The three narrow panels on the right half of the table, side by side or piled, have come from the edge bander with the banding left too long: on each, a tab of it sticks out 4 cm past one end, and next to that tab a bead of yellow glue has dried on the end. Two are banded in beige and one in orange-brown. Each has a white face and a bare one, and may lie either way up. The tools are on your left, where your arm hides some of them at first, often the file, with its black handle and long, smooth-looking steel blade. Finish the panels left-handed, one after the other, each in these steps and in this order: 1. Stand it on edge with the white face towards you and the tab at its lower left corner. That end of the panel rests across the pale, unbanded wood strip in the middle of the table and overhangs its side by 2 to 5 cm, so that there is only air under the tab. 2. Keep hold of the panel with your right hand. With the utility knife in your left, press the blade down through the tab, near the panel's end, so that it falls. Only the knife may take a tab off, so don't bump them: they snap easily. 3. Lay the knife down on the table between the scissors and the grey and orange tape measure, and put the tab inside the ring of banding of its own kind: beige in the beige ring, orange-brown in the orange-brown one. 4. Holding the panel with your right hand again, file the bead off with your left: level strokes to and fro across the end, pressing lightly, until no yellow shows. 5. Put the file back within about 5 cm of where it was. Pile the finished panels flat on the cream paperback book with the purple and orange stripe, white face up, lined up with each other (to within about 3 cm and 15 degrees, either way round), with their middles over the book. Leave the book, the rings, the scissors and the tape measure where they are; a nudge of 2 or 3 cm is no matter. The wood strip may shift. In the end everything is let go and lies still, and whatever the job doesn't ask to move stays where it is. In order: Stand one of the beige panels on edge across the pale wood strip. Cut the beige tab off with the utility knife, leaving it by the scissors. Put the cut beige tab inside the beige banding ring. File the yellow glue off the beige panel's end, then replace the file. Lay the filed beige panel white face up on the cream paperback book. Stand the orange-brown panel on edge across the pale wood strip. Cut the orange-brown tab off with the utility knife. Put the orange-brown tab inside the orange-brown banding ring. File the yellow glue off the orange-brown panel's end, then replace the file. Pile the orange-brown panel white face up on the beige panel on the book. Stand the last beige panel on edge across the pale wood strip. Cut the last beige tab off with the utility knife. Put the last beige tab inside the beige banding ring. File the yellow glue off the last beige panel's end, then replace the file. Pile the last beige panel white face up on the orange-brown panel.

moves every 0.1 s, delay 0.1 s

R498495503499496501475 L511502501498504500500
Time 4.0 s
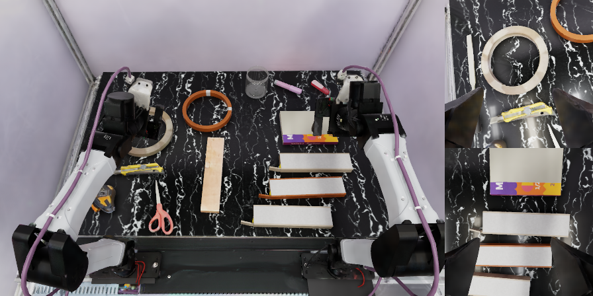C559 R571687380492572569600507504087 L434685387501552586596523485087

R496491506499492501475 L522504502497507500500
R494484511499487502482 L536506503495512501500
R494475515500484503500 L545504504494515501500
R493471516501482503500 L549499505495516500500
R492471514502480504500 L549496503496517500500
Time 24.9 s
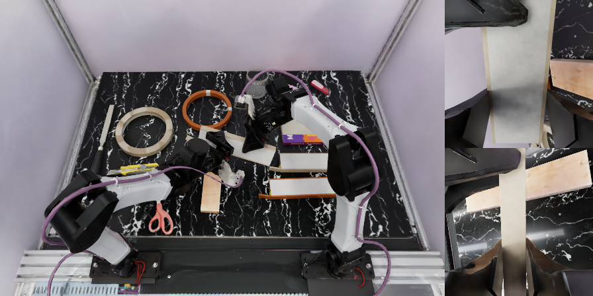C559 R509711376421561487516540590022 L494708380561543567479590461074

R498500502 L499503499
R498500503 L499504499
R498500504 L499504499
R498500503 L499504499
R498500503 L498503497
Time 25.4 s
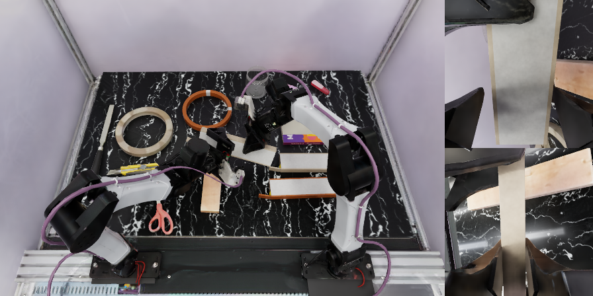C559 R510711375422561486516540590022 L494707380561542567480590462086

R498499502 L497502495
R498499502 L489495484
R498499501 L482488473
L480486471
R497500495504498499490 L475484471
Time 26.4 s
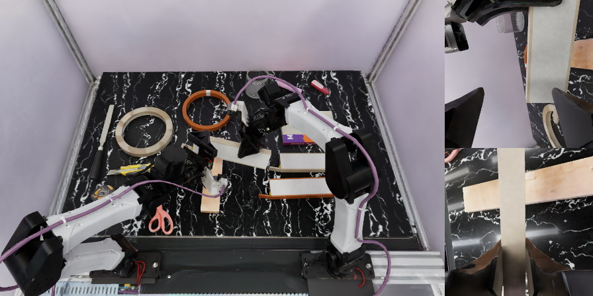C559 R506714373424563486512534593022 L482693368563537568484592464086

R502499494519497495490 L466503494495501507500
R501504496520496495490 L469502493495503506500
R501510496522496495490 L470497493494503504500
R502512495522496494490 L470493495495502503500
R503509497519497495490 L476495497492497500500
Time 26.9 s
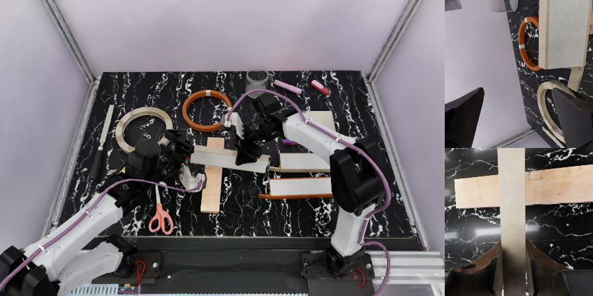C559 R504717367428569492507518598022 L466691368558542569484590459086

R502502504518498497490 L487503496488495497500
R504497509515500499490 L490515498482491495500
R505496509512501499490 L488519500478486493500
R505495507510501499490 L486519501478483491500
R505495506508501499490 L485518501478480491500
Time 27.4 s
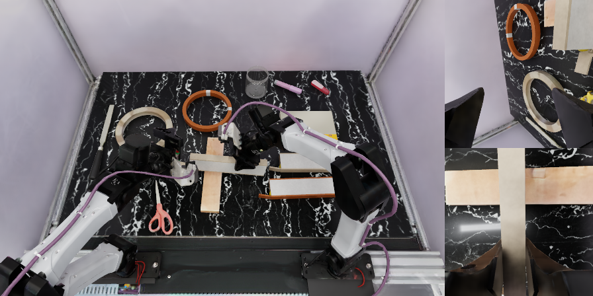C559 R503720366429571497504508600022 L460692368555549568493583445086

R506495504508500499490 L483517501479478491500
R506495503507500499490 L482517501479477491500
R505495503506500499490 L481516500480476492500
R503496504504500499490 L481516499481475492500
R501499503 L481515498481474492500
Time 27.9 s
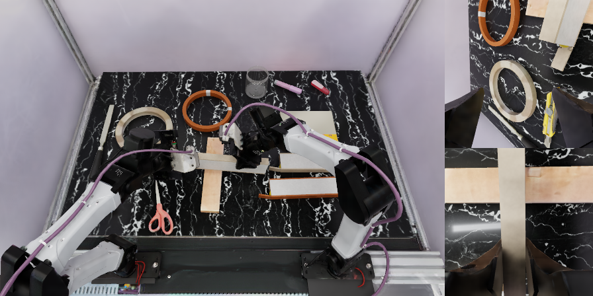C559 R504719366430571501504503600022 L456699368545560566517567428086

R501502501 L481514498482474492500
R501502500 L481513498482473492500
L481513497483473493500
L482512496484472493500
L482512495484472494500
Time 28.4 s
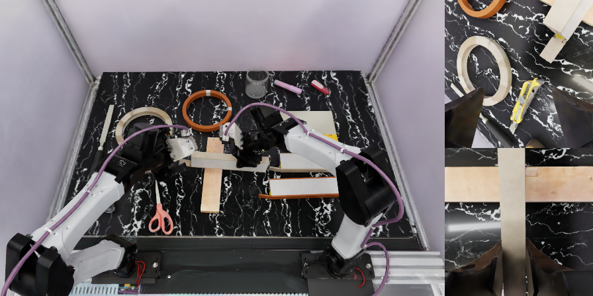C559 R504718367430572502504501600022 L452704368533569564544549425086

L482511495485471494476
L482510495485471494476
L482510495486471494482
L482509494486471495500
L483509494487470495500
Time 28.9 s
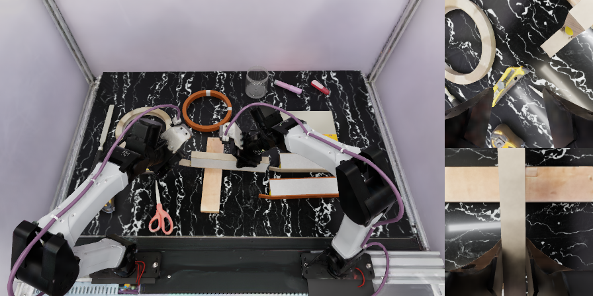C559 R504718367430572502504501600022 L448708366521578560570531435063

L483508494488470496500
L483508494489469497500
L482507493489469497500
L482506494490469498500
L482505494491468498500
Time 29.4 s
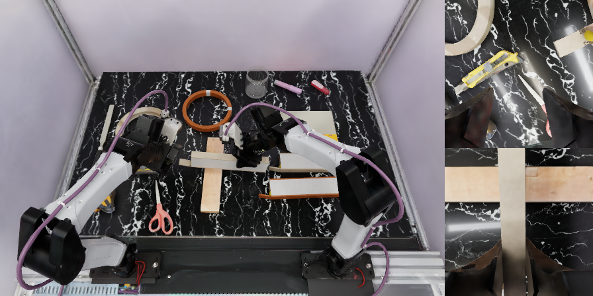C559 R504718367430572502504501600022 L445711365508584553589518458063

L483505494491468499500
L483505494491468499500
L482504494492468500500
L481504494493468501500
L481503494494467502500
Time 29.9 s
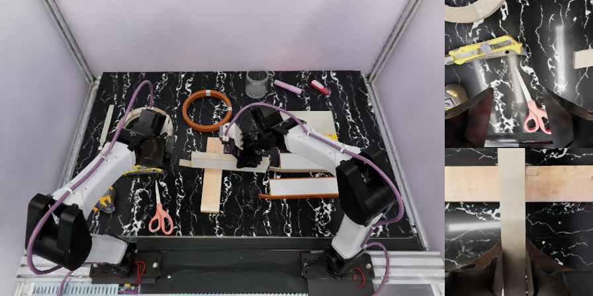C559 R505718367430572502504501600022 L442713364495589546599511490063

L481503494494467503500
L483502494495475504500
L486501494497484504500
L488499494498491504500
L489498495498495505500
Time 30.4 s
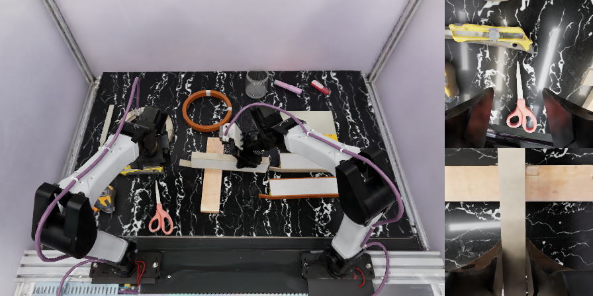C559 R505719367431572502504501600022 L439715364484591539598509518063

L489498496498497505500
L489498496498498505500
L491498497498498504500
L493498498499499503500
L497499499
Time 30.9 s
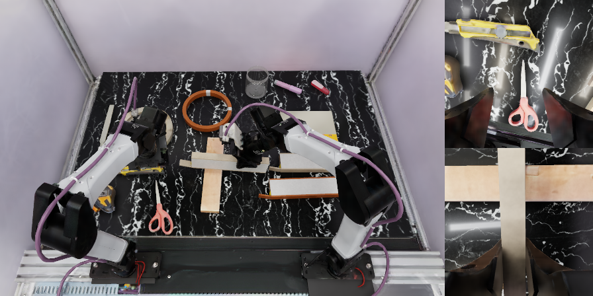C559 R505719367431572502504501600022 L437714363480591537597512521063

hold
hold
hold
hold
L498502501499492500500
L495503501499484500500
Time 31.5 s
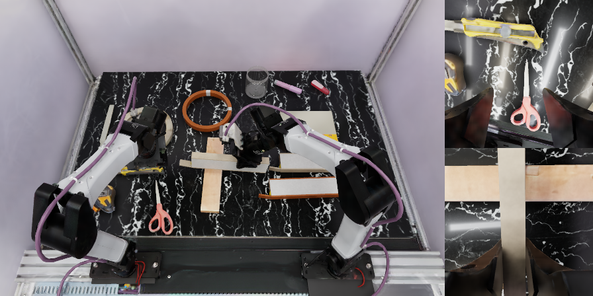C559 R505719367431572502504501600022 L436714362479591537597514522063

L492503501499476501500
L490503500500472501500
L488502499501470502500
L487502499502469502500
L486502499502468503500
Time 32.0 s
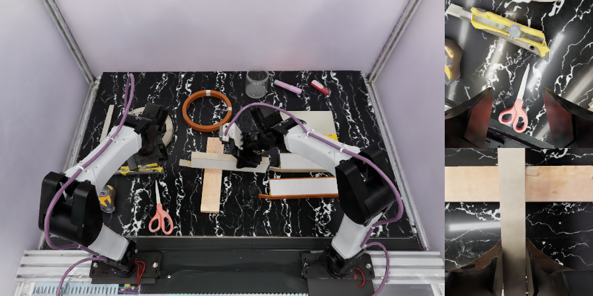C559 R505719367430572502504501600022 L434715364469591529588515546063

L486502499503468504500
L485501499503468505500
L484501498504469506500
L483500499505469507500
L482500499505469508500
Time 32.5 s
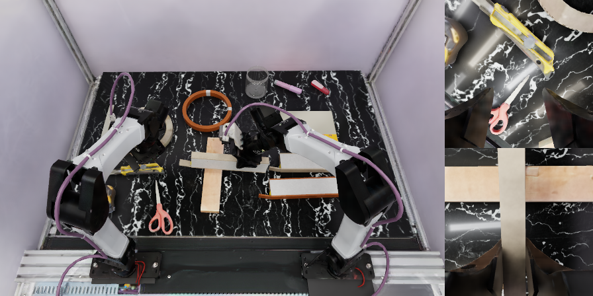C559 R504719367430572502504501600022 L431716366457588519565515574063

L481500500506469509500
L480500500506470510500
L479499499507470511500
L478498499508471512500
L477497499509471513500
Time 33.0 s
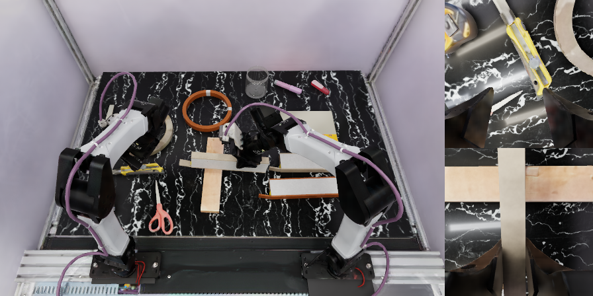C559 R504719367430572502504501600022 L426716368445583509535513593063

L476496499509472513500
L477498499509475513500
L479500498508478512500
L483501496505483511500
L487503495503488508500
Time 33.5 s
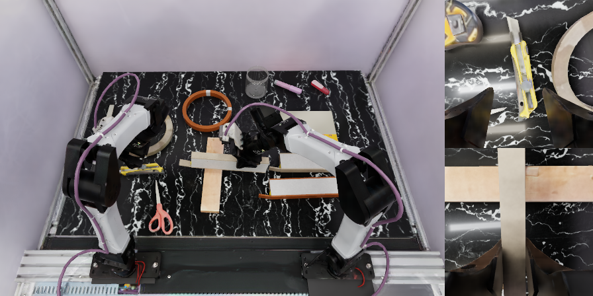C559 R504719367430572502504501600022 L420717371434575500505503600063

L490504494501493506500
L491505493499496505500
L492508492498497504500
L493509492497498504500
L493509492497498504500
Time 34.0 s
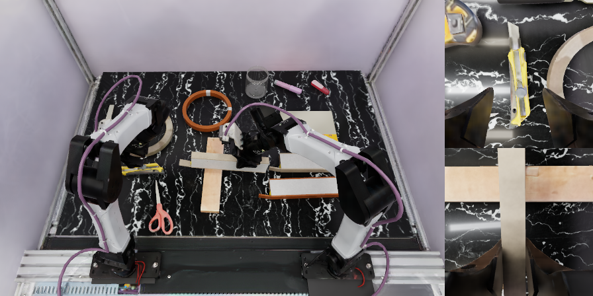C559 R504719367430572502504501600022 L419718371432573498496499600063

L494507491497499504500
L494506491497500503500
L494505491497500503500
L494505491497500503500
L495503493497500503500
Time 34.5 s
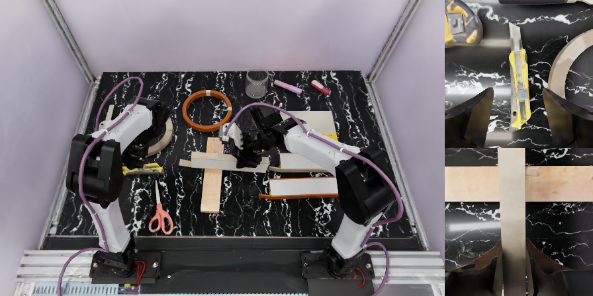C559 R504719367430572502504501600022 L418720371431572497496500600063

L496501496
L498500498
L499500497
L499501497
L500501497
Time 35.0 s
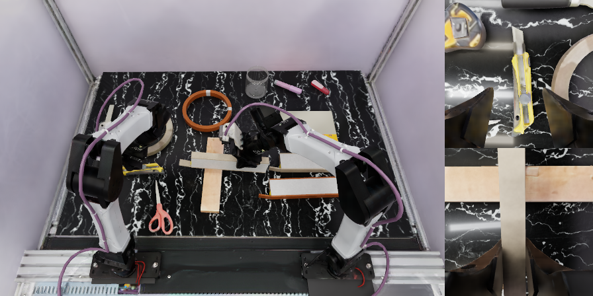C559 R504719367430572502504501600022 L417720370429571497496500600063

L500500498
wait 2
R500506502 L500509500
R501513503 L501518502
R501522505 L502530504
R501529506 L503536508
R501527503 L503528511504500498500
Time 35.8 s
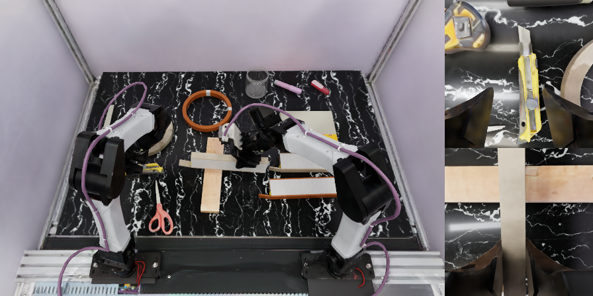C559 R504721368430572502504502600022 L417725368428569493495506600063

R503526500 L504517512506500498500
R503522499 L504507513506500498500
R503518500 L503503510505500498500
R503516499 L503502508504500498500
R504513499 L503502507504500498500
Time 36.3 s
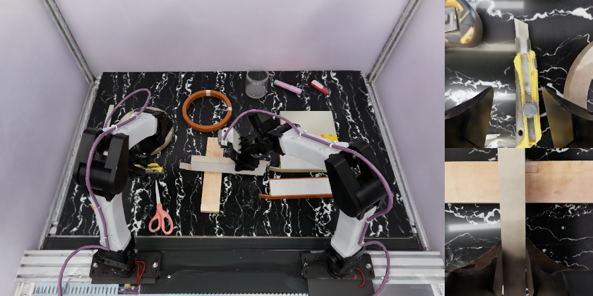C559 R503727368430572501504502600022 L417731369429570493495505600063

R504511498 L502502507504500498500
R504510498 L502507506503500499500
R505510497 L502511503
R505510497 L501510501
R505509497 L501511500
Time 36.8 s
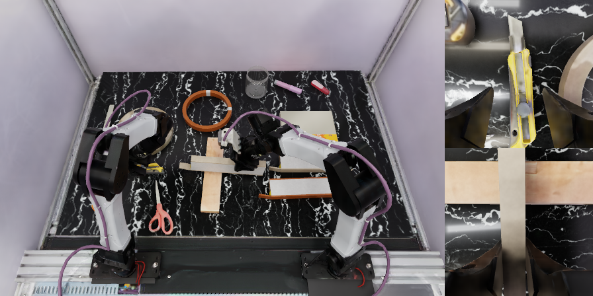C559 R503728368430571502504501600022 L417733371429570496495502600063

R503505499 L501510501
R502501501 L501511501
L501512500
L501510500
L501509501
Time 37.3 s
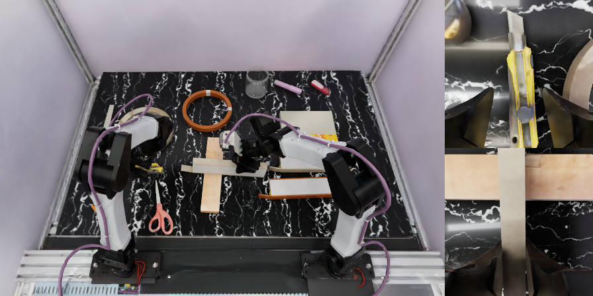C559 R504730368430572501503501600022 L417736371429570496495502600063

L501509501
L501507501
L501505500
L501502500
hold
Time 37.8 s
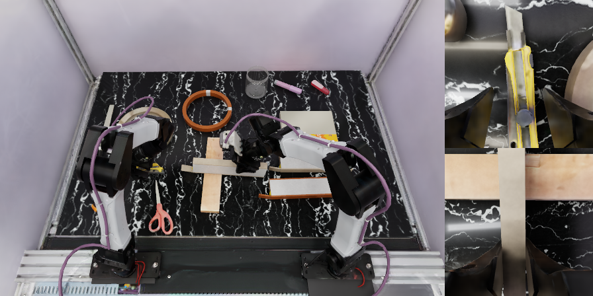C559 R504730368430572501503501600022 L417739371429571496495501600063

hold
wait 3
L501501499500500500460
L501501499500500500460
L500501499500500500460
L501501499499500499466
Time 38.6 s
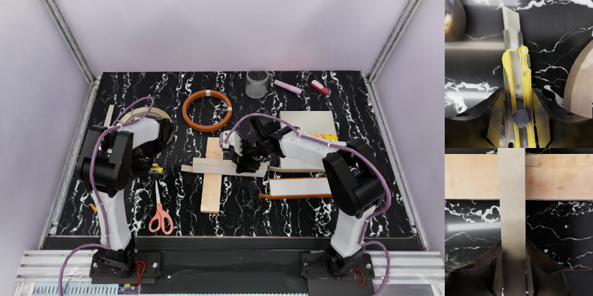C559 R504730368430572501503501600022 L417739371429570496495501600035

L501501499499500499465
L501501499499500499465
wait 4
L501489499
L501478499
L501456499
L502434500
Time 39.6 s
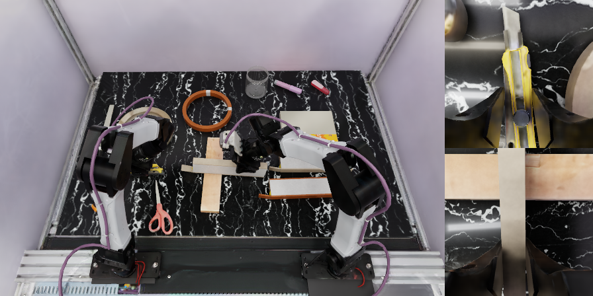C559 R504730368430572501503501600022 L417738370429571495495503600035

L506424502504499493490
L509424497506499487490
L514439491506499481490
L517454488505500477490
L522467491506501475490
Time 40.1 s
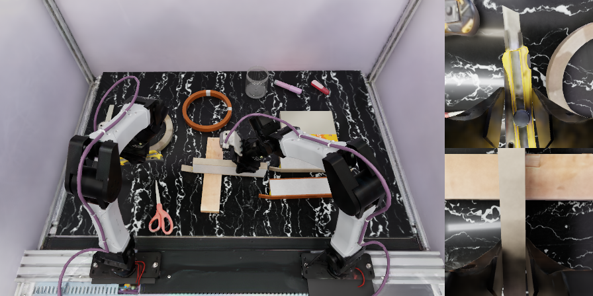C559 R504730368430572501503501600022 L421719371439579498493497600035

L526473495508503474490
L528476499511504473490
L529478502513505472490
L530481505514507472490
L531481509516508473490
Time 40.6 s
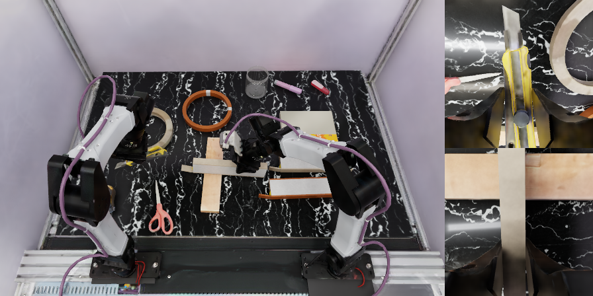C559 R505730368430572501503502600022 L428712368464593504491493599035

L533480511518510473490
L533478513520511474490
L533475514521512474490
L532472515523512475490
L532472515524513476490
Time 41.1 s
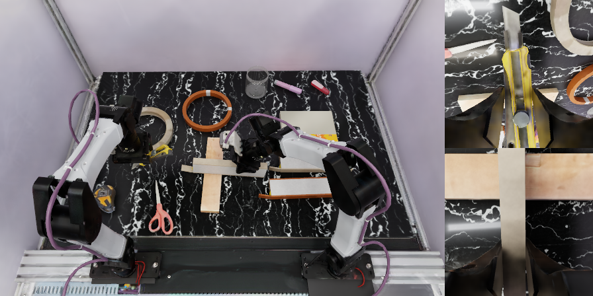C559 R505730368430572501503502600022 L437710367493598517495483598035

L531471514525514476490
L531471514526515477490
L530470514528516478490
L530470512529517479490
L529468511530517479490
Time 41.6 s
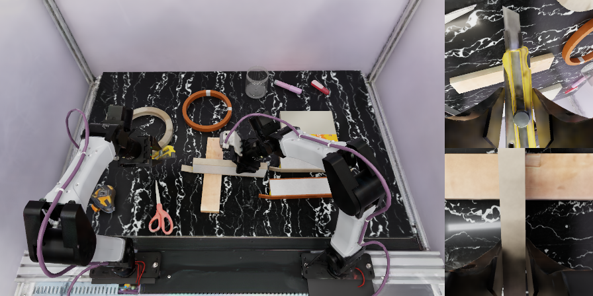C559 R505730368430572501503502600022 L445708367519592533500466594035

L528465509532518480490
L527462508533519481490
L526459505534520482490
L525457503535520483490
L523455499535520484490
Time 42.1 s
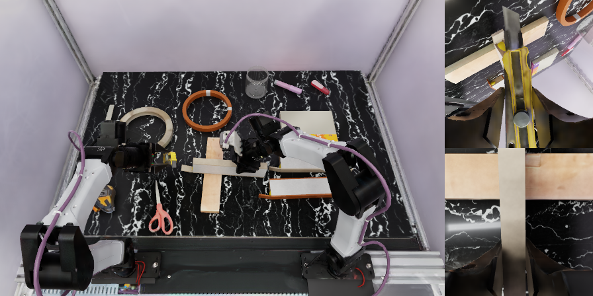C559 R505730368430572501503502600022 L452706364542578547505446584035

L522454496536521485490
L521457494535521486490
L520462493534520487490
L520474498529516490490
L518481503524513493490
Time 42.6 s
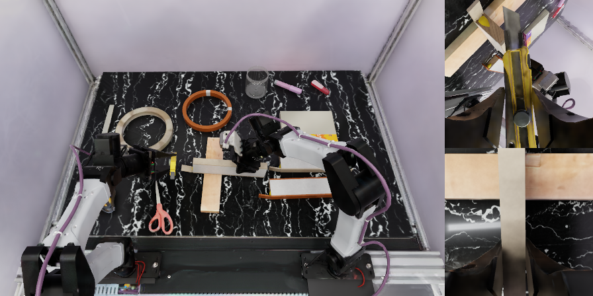C559 R505730368430572501503502600022 L458702360561558555508427568035

L516484508521509495490
L515484509518508496490
L514483508516507497490
L512482508515506497490
L510482509514505496490
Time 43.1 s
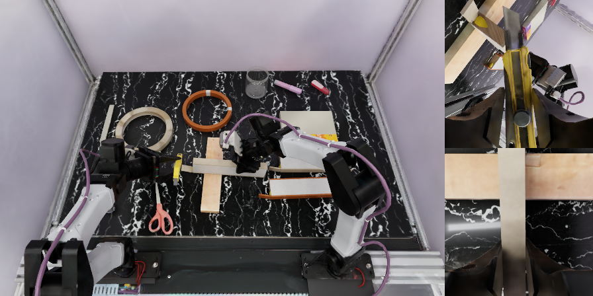C559 R505730368430572501503502600022 L461705360565552556510422561035

L510485509513504496490
L510487508512503497490
L510485508511503497490
L508482508512503497490
L506480510511502497490
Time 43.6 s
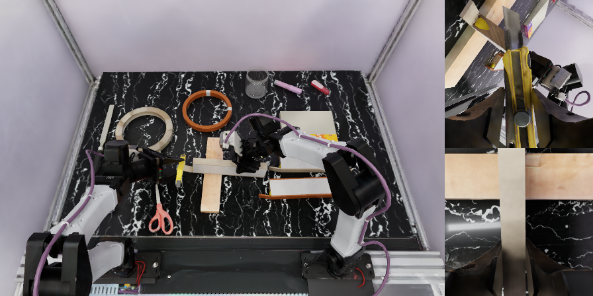C559 R505730368430572501503502600022 L463708360567550555511420560035

L505480509511502497490
L505480508511502497490
L505480507510502497490
L505480507510502497490
L504481506509502498490
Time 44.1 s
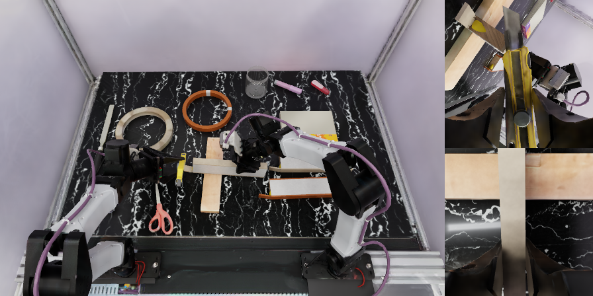C559 R505730368430572501503502600022 L463707361567549556510419558035

L504483505508502498490
L503486503507502498490
L502488502505501498490
L501490501504501499490
L501494500
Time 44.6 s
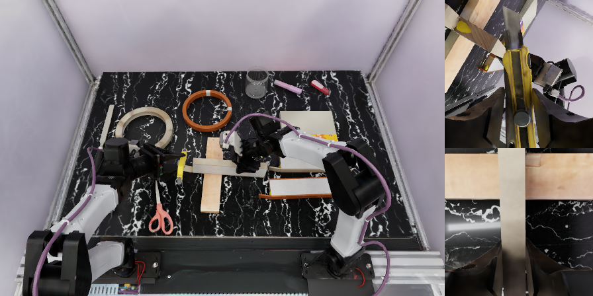C559 R505730368430572501503502600022 L464704363568544558510415552035

L500498500
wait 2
L501503495502501500490
L503506488505501500490
L504515479508502500490
L505525472508502499490
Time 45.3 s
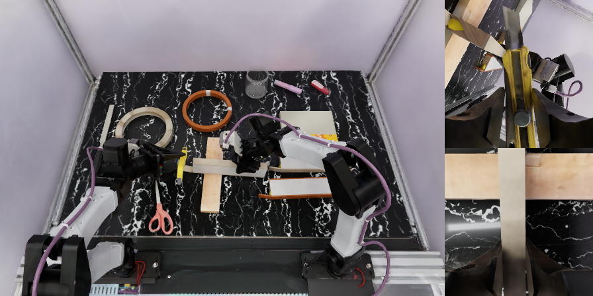C559 R505730368430572501503502600022 L465702361569541560510413548035

L503530478505501500490
L501528487503500500490
L499518496
L498512500
L498511500
